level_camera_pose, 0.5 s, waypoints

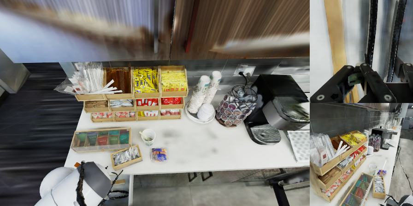R -352 1082 91, 4 100 -2, 6 -3 -100, 40. Camera 943, 1 79 61, 100 -1 0
R412770273504600498506497400040

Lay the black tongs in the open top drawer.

R408770275500600500505500400000
